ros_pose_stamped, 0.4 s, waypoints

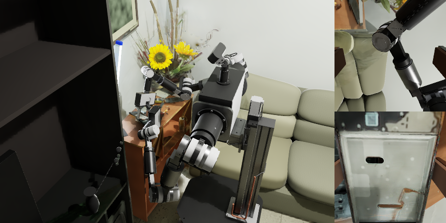R 527 -103 63, 6 33 -94, 37 87 33, 69. L 380 -95 158, 0 -100 -5, 0 -5 100, 74. Camera -254 1393 1252, 31 -77 -56, -93 -37 0
right_pose: {position: {x: 0.5268, y: -0.1035, z: 0.0631}, orientation: {x: -0.190, y: -0.967, z: -0.169, w: 0.003}}
right_gripper: {position: 0.0691}
left_pose: {position: {x: 0.3801, y: -0.0953, z: 0.1580}, orientation: {x: 0.724, y: -0.002, z: 0.001, w: 0.690}}
left_gripper: {position: 0.0740}

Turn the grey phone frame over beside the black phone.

right_pose: {position: {x: 0.5341, y: -0.0810, z: 0.0538}, orientation: {x: -0.213, y: -0.973, z: -0.086, w: 0.001}}
right_gripper: {position: 0.0577}
left_pose: {position: {x: 0.3802, y: -0.0953, z: 0.1579}, orientation: {x: 0.724, y: -0.001, z: 0.001, w: 0.690}}
